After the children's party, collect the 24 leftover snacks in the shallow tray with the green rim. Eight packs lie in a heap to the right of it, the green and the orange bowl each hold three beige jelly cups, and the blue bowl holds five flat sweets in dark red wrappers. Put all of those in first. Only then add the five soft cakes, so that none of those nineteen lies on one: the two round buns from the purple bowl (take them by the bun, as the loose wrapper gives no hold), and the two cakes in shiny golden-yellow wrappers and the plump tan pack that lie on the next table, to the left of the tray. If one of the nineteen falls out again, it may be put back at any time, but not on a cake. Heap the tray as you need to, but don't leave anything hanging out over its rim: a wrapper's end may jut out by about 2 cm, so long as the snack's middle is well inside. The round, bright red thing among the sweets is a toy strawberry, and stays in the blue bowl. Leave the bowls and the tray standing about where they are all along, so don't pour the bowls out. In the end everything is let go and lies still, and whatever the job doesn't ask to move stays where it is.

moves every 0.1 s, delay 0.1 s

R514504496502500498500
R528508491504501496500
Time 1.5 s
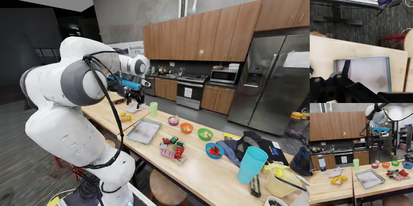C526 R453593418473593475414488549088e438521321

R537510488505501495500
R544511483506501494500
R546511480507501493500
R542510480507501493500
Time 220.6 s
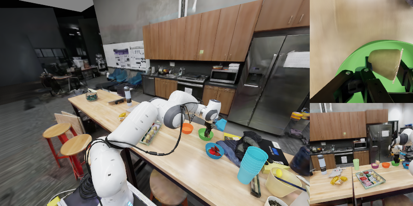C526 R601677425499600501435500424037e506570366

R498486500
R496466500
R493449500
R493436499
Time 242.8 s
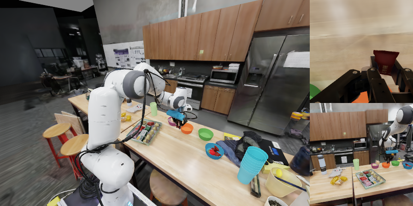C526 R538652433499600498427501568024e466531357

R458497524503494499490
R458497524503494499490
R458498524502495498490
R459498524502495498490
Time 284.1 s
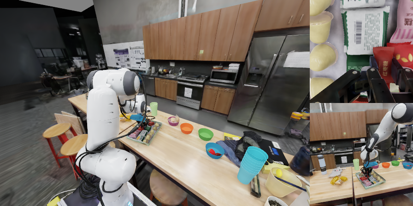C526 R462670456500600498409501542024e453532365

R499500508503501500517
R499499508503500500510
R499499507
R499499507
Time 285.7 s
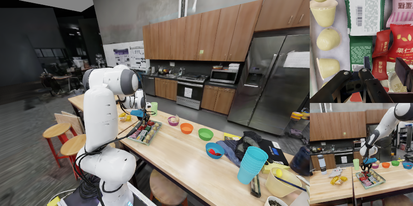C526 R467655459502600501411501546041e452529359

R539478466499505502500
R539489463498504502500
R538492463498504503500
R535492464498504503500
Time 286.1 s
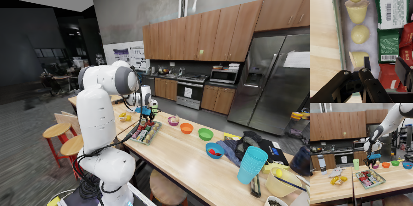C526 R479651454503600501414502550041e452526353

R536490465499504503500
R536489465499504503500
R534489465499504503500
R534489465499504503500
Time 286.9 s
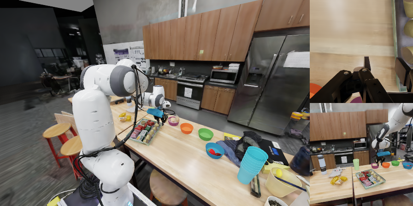C526 R506648440503600500420503560041e456525348

R532490467500504504500
R533490468500504504500
R533489470500504504500
R532489472500504504500
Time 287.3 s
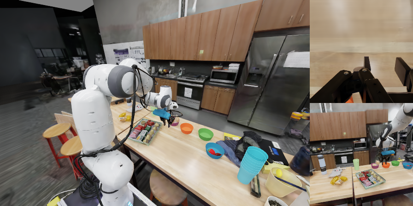C526 R519647431503600500424502565041e458525346

R534488473500504504504
R535488474500504503500
R534489476500504503500
R535491476500504504500
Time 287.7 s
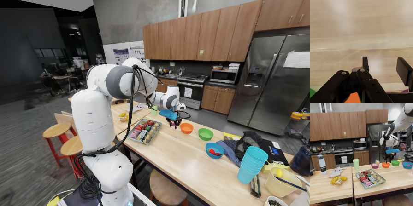C526 R532645424504600500428503569045e460525344

R536492477500504504500
R537494478500504504500
R538495479500504504500
R538495479500504504500
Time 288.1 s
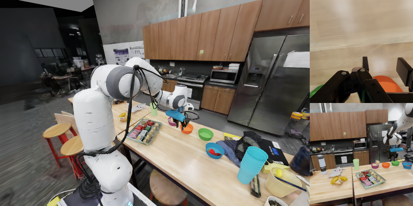C526 R542643417504600500431503572045e462525344

R537495480501503504500
R538495480501503504500
R539494480501504504500
R538494480501504504500
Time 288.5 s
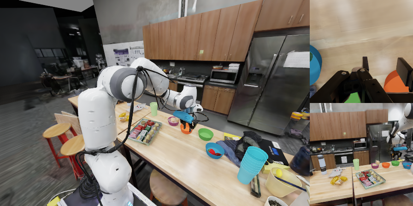C526 R556641410504600499436503576045e466527345

R539494480501504504500
R539495480501504504500
R538495481501503504500
R539495481501503504500
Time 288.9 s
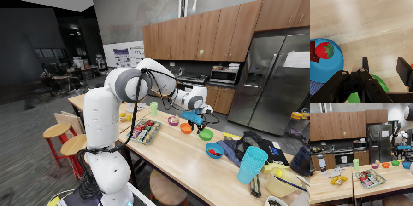C526 R567640404504600499440503580045e471528346

R540495482501504504500
R539495482501504504500
R540496482501504504500
R540496483501503504500
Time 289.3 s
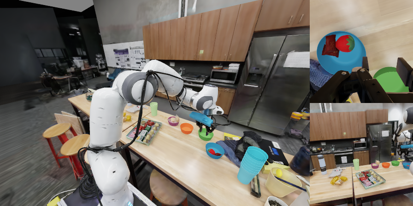C526 R579639397504600499444503583045e476531348

R537497484502503504500
R528498489502502504500
R522502492502501504505
R518505494502500503505
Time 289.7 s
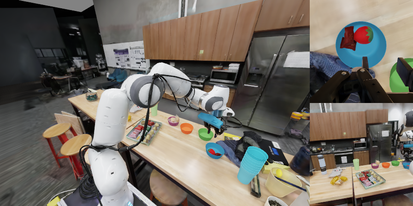C526 R591639391503600498449503586046e483536350

R515507495502500503500
R512507495502500503500
R510505496502500503500
R509503497502499503500
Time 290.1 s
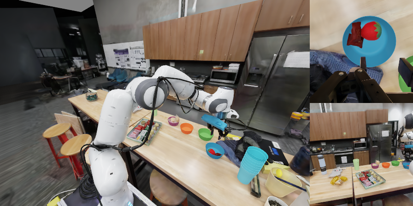C526 R595641390503600498450503587050e486538351

R508502497502499503500
R507502497502499503500
R506502497502499503500
R504501497502499503500
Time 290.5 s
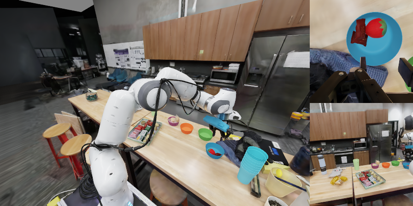C526 R598643389503600498451503587050e488540352

R502499498503499503500
R500498499503499503500
R499497500503499503500
R498496500502498503500
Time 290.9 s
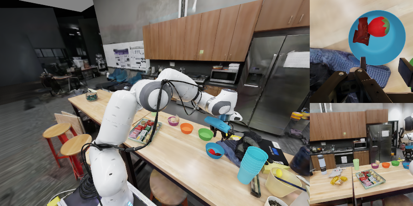C526 R599644388503600498451503587050e489541352

R498497500502498503500
R499497500502499503500
hold
hold
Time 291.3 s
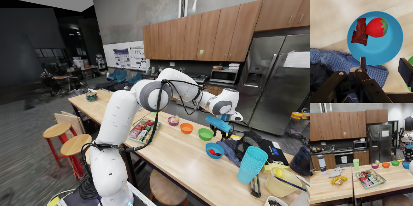C526 R598643388500600500450500587050e490541352

hold
hold
hold
hold
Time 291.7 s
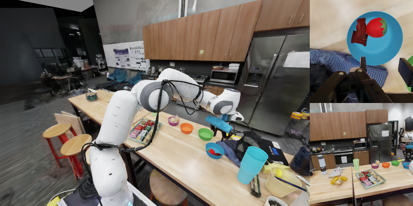C526 R599643388500600500450500587050e490541352

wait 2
R495502496500508500500
R491505493500516500500
R487508489500523500500
R483510487499526499500
R480509488499527498500
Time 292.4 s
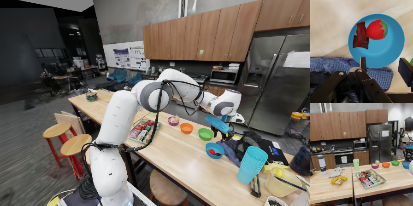C526 R598645386498600500462499593050e490541352

R479508489500528498500
R477506489501529498500
R477505488501529497500
R477506487501529497500
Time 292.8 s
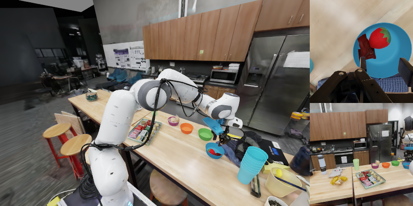C526 R594648382498600499492501600050e488540352

R476506488501529497500
R476507488501529498500
R477507489501529498500
R477508489501529498500
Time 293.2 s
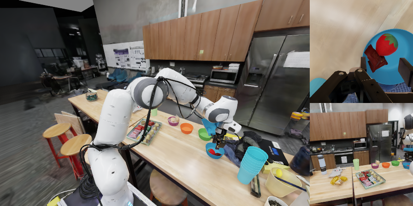C526 R591651379498600499516501599050e486538351

R478509489500529497500
R479510490500529497500
R479511491501528497500
R482514494501528497500
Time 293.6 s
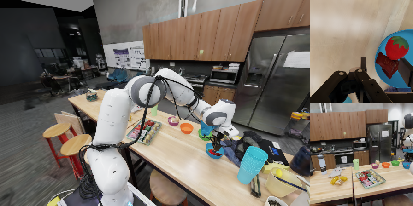C526 R587654376498600499542502591050e484537351

R485515496501529498500
R489518498501522498500
R492522499501514498500
R495523499500508497500
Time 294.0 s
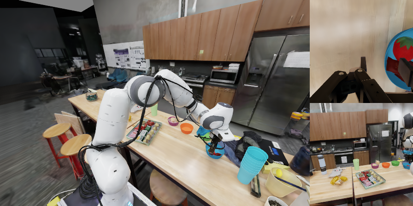C526 R584659375498600500563501577050e483537352

R496523499500505497500
R496522500500504498500
R496520501500503498500
R496519501500502498500
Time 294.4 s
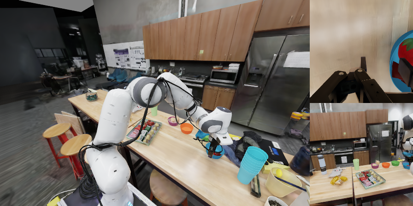C526 R584666374498600500566502575050e485539354

R496518502
R496517502
R496515501
R497511503
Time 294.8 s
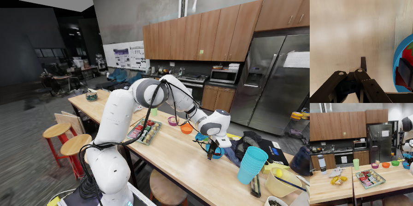C526 R584669374498600499566502575050e487540355

R498507505
R500504508
R502502510
R504502512
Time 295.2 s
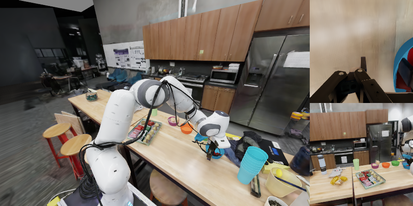C526 R584671375498600499566502575050e487541356

R506502513
R506502513
R505503512
R503503509
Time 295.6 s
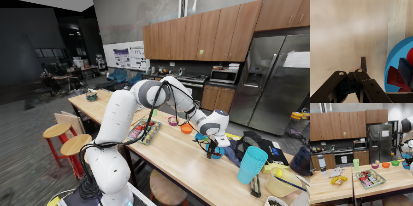C526 R585671378499600500565501576050e488542357

R501502506
R499492504
R498481503
R498469503500498500500
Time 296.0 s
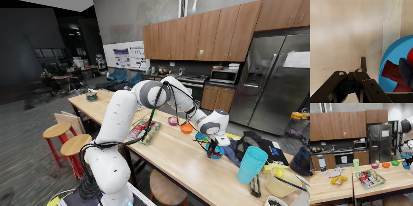C526 R587671380500600500565500576050e488542357

R497458502500493500500
R497459501499485500500
R496464500499479500500
R497472499499475500500
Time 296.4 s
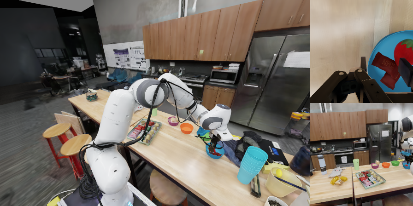C526 R588662382500600501559499581050e486540355

R499478499499473500500
R502481499498472500500
R504482501499472500500
R505482503499472500500
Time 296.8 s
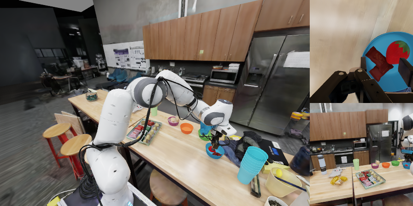C526 R589656382500600501536499593050e485539354

R506482504499472500500
R507483504499471500500
R508483504499471500500
R510485504498471500500
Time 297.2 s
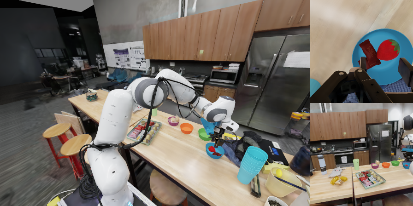C526 R592650385500600502504498600050e486539352

R511486504498472499500
R512487504498472499500
R512489504498472499500
R513489504498471500500
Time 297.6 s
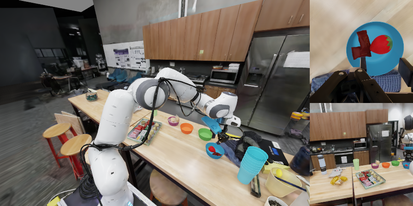C526 R595646387500600502476498597050e487539352

R514489504498471500500
R511493503498480500500
R508497501498488499500
R504500499497494499500
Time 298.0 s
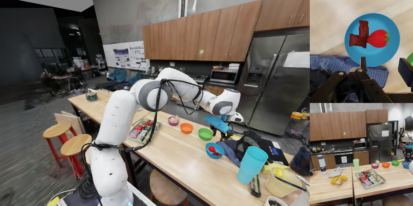C526 R598643389499600502455498589050e489540351

R502502498497497499500
R501501498498498499500
R501501497
R501500498
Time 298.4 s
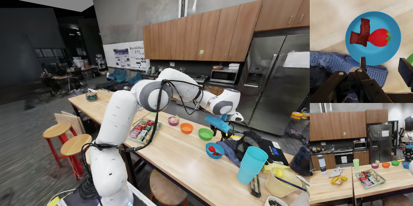C526 R598643388500600501453499588050e490541352

R501500498
hold
hold
hold
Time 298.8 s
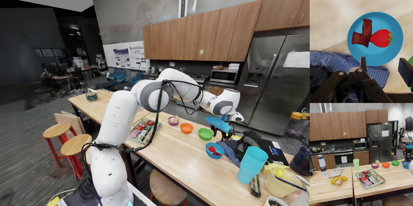C526 R598643388500600500453500588050e490541351

hold
R496509495500499500492
R492518489500498500492
R488528484500497500485
R485535481500496500492
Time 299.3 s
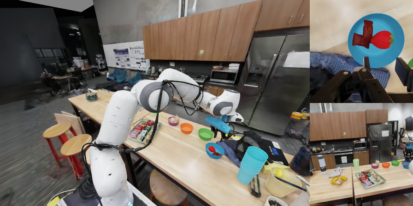C526 R598646386500600500452500588040e490541351

R486538485500495499491
R488539489501495499500
R491540494501496499500
R494541497
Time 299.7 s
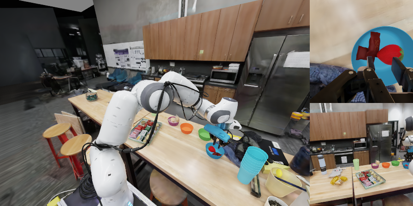C526 R595657382500600499448501585031e491542351

R496538498
R497534499
R498531499
R497529500
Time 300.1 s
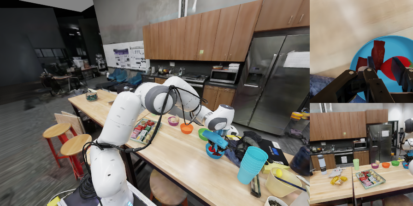C526 R594668382500600498447502584031e494545353

R497528500
R497527499
R497519499
R498511499
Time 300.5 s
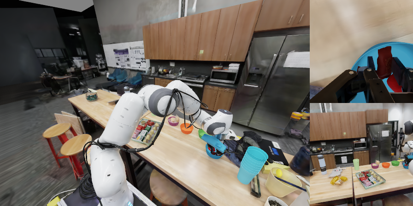C526 R594675382500600498446502584031e496548354

R498506499
R498504499
R498503499
R498503500
